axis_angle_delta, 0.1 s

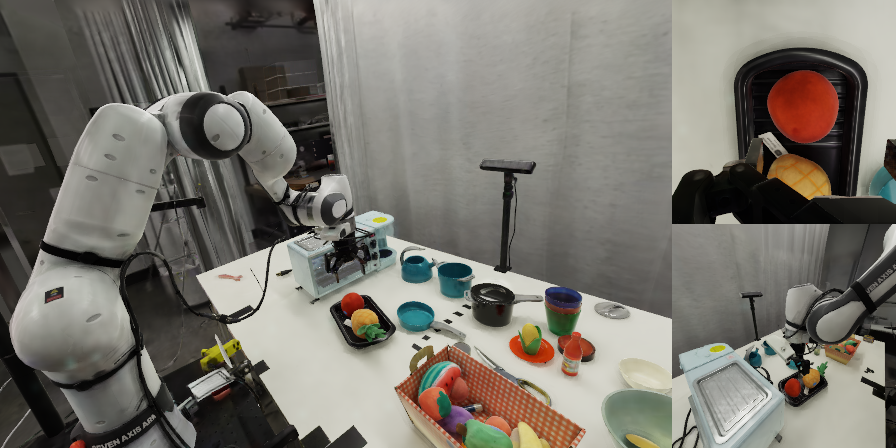R 605 174 141, 0 0 -100, 95 -30 0, 88. Camera 121 -551 636, 51 80 -33, 80 -58 -16

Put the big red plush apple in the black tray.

position: -0.1 -0.1 0.1; rotation: 0.45 0.52 0.73 0.6; gripper: 8.8
